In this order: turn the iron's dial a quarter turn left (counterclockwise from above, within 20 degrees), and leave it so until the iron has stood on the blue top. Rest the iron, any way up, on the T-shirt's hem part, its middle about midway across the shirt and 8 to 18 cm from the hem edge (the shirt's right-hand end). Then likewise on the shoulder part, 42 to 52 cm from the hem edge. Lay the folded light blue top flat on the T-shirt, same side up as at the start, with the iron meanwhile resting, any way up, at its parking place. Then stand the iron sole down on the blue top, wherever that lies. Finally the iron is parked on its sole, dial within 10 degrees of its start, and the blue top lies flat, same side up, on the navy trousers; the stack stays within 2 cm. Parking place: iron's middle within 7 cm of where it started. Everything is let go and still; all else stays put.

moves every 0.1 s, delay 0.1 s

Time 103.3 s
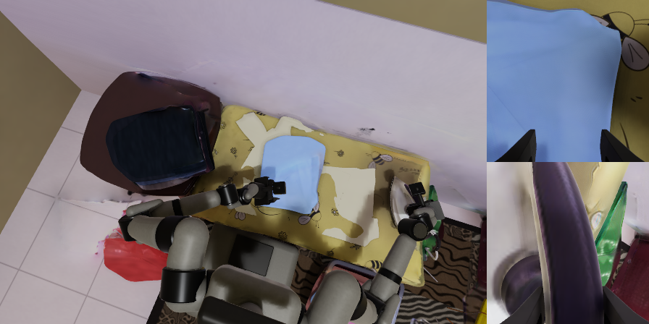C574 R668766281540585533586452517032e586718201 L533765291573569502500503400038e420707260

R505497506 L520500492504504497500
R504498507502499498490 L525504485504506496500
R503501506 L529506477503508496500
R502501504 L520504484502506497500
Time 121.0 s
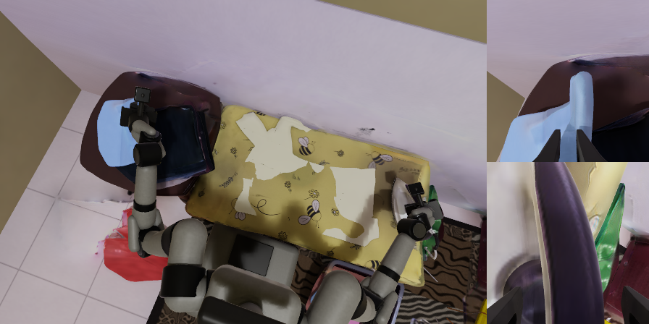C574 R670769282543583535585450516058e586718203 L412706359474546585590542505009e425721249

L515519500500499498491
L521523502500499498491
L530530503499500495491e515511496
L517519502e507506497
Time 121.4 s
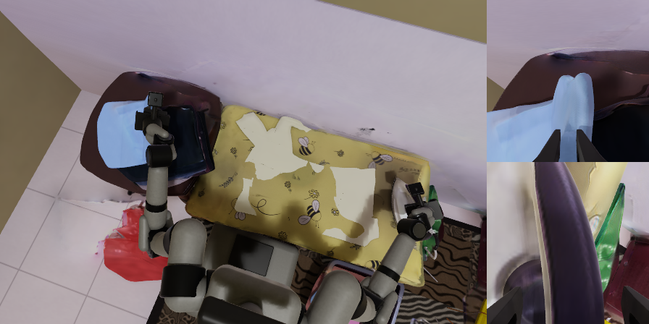C574 R670769282543583535585450516058e586718203 L420714360475548584592538506009e431725248

L517521502499500497491
L522527502499500496491
L527533502498500495491
L515521501499499497491
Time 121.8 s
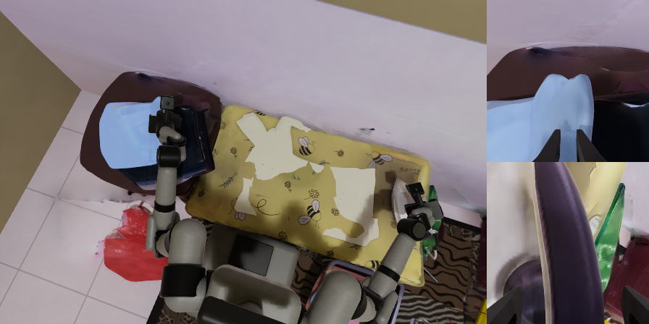C574 R670769282543583535585450516058e586718203 L429722361477549584594533506009e436728247

L515522502498498497491
L518526502498498497491
L526534502497499495491
L514521501498498497491
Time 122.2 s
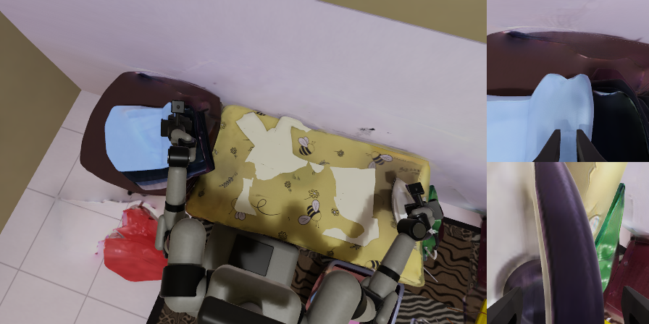C574 R670769282543583535585450516058e586718203 L435731361478553582595529507009e442731247

L514523501498498497491e524507498
L517527502498498496491e529508497
L524531502497500494491
L520527501498500495491
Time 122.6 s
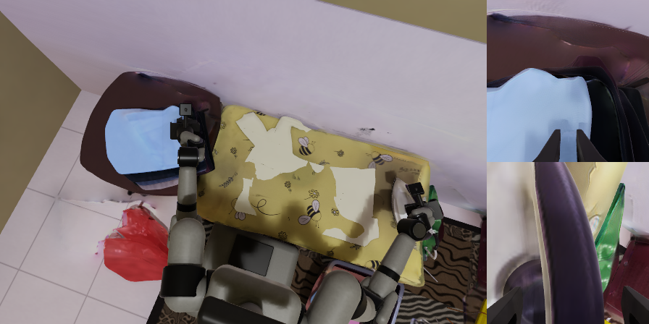C574 R670769282543583535585450516058e586718203 L442742362478557579597524509009e452733246

L514522501499499497491
L514521500498500497491
L510515500e519502498
L508513500499500499491e520502497
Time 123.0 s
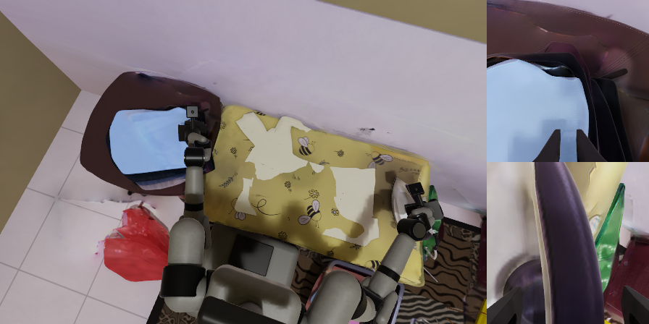C574 R670769282543583535585450516058e586718203 L446748363480559579598519510009e457734246

L510513500
L509513499499500498491
L508512499
L507512499
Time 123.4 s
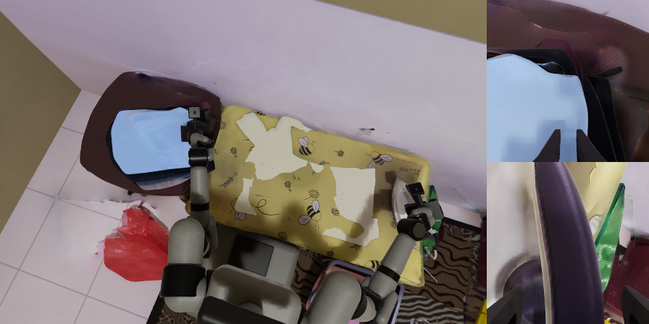C574 R670769282543583535585450516058e586718203 L448751363480559578598517511009e462735246

L506510498499501499491
L506509499e511501498
L507509499499501499491e513500499
L507510499
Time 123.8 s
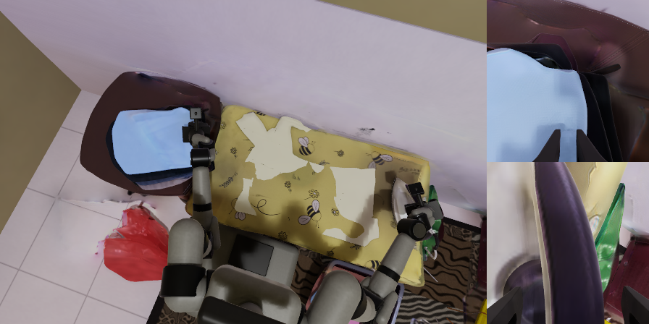C574 R670769282543583535585450516058e586718203 L449753364480559578598517512009e464735246

L504507498499501499530
L503506498499501499530
L503505498499501499524
L503505498499501500506
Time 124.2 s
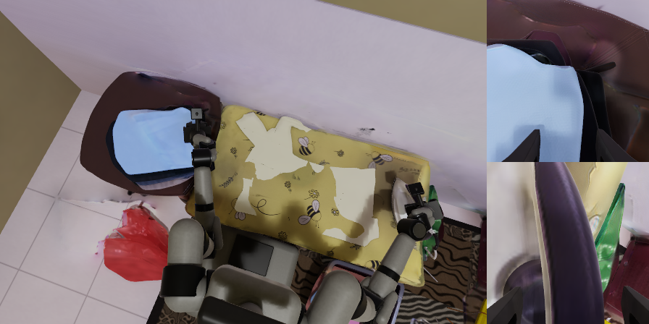C574 R670769282543583535585450516058e586718203 L450754364481560578598516511035e466735246

L502504499
L502504499
L501504499
L501503499
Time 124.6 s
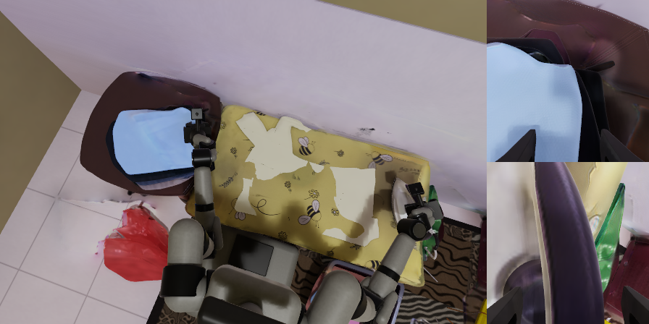C574 R670769282543583535585450516058e586718203 L450755364482560578598516511038e466735245

L501502499
L501502499
hold
hold
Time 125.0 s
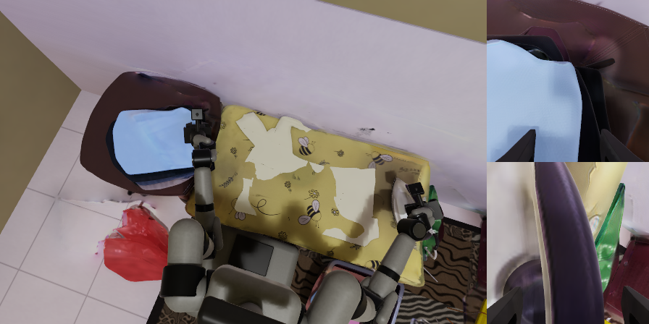C574 R670769282543583535585450516058e586718202 L451755363482560578598516511038e466735245

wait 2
R498495497 L501495500
R496490495 L501490500
R494483489499499499500 L502477501
R493480483497499498500 L501467501
R490482484494496497500 L500461502
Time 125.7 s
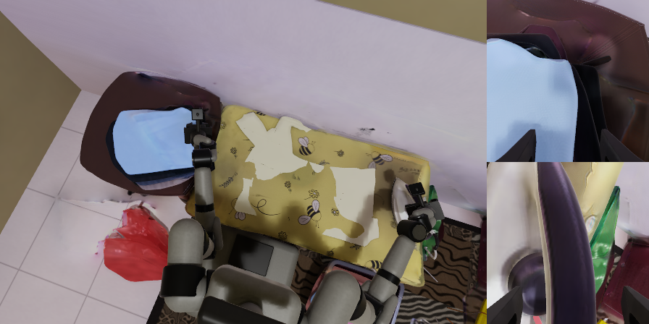C574 R667764281543583536584449517058e586719199 L451753362482562577598516510038e466735246

R489486486492493496500 L501458504
R491492489489491494500 L500469502
R493497492487490493500 L500478502
R491501497487488493500 L499488501
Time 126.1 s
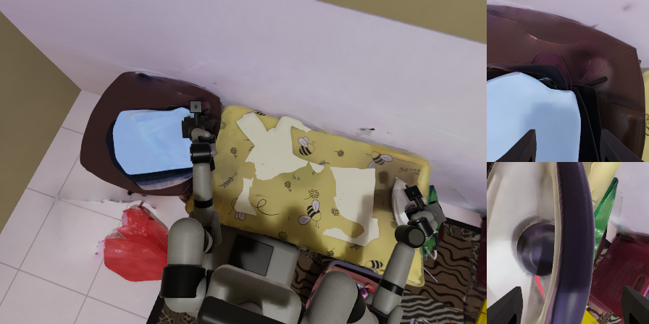C574 R664758277545584532580447529058e587717191 L452741363482561578598516510038e465733250

R490502498487487493500 L499493500
R491502498487486493500 L498496500
R491501499486486493500 L499496500
R491501499486487493500 L499496500
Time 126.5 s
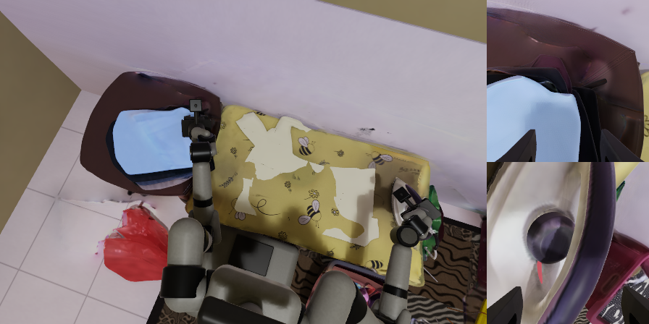C574 R660758276549584524566447553058e592711187 L452739363482561578598516510038e465733250

R490501499487487493500 L498497500
R491500498487487493500 L498497500
R491502498486486493500 L499498500
R491501499486486493500 L499498500
